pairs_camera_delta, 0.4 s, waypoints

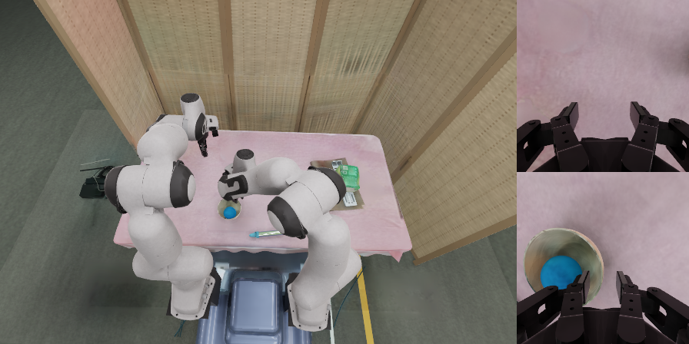R -95 127 1285, -13 61 78, 72 -48 49, 32. L -260 -111 1270, -1 52 85, 23 83 -50, 60. Camera 1248, 1 -52 -85

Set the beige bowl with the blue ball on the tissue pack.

R: position x=-6 y=+14 z=+21 rotation rx=+0.0 ry=-0.1 rz=+0.1 grip=+1 | L: position x=+0 y=+0 z=+0
